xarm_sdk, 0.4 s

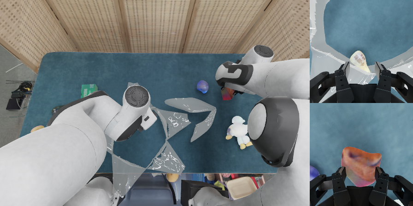R 558 -361 59, -2 -3 -100, -40 -92 4, 53. L 353 122 119, 10 14 -99, -76 64 2, 49. Camera 139 16 881, 35 2 -94, 8 -100 1
right.set_servo_cartesian([557.9, -361.0, 58.8, 177.8, 0.1, -23.6])
right.set_gripper_position(528)
left.set_servo_cartesian([353.3, 122.1, 119.0, 179.1, 9.5, -130.3])
left.set_gripper_position(493)

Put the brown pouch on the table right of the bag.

right.set_servo_cartesian([562.4, -357.5, 39.4, 180.1, 0.2, -23.2])
right.set_gripper_position(128)
left.set_servo_cartesian([359.8, 119.7, 118.3, 179.9, 10.0, -129.7])
